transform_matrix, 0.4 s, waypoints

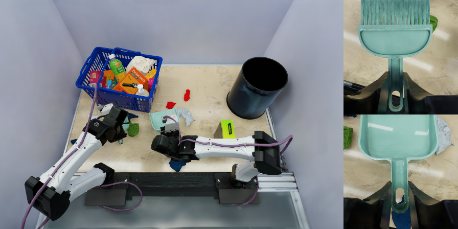R 180 11 156, 80 18 -57, 23 -97 2, 26. L 186 250 148, 48 16 -86, 39 -92 4, 21. Camera -163 9 978, 48 -1 -88, 0 -100 1
right matrix: 0.552 0.234 0.800 0.180 0.152 -0.972 0.179 0.011 0.820 0.022 -0.572 0.156; gripper: 0.026
left matrix: 0.787 0.386 0.482 0.186 0.354 -0.921 0.160 0.250 0.506 0.045 -0.861 0.148; gripper: 0.021

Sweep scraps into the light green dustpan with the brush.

right matrix: 0.510 0.442 0.738 0.154 0.242 -0.897 0.369 0.080 0.825 -0.009 -0.565 0.157; gripper: 0.000
left matrix: 0.745 0.494 0.448 0.215 0.452 -0.868 0.205 0.286 0.490 0.050 -0.870 0.175; gripper: 0.000
